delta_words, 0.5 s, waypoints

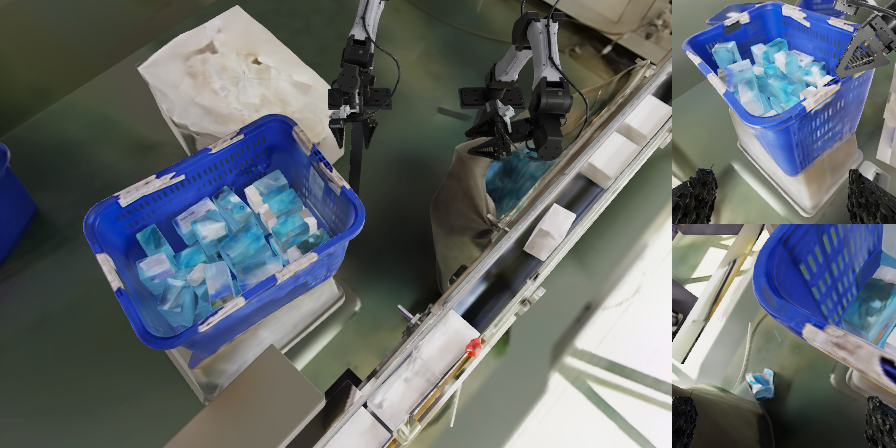R 55 1248 894, 4 62 -78, -89 37 26, 81. L 349 1105 799, -94 34 -4, 3 20 98, 64. Camera 1303, 0 89 46, 100 0 0

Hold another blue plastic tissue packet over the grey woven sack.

R left 69 down 17 away 2 tipaway 11 cw 6 tipright 3 open 1 L up 4 away 6 tipaway 1 cw 1 tipleft 1 close 1
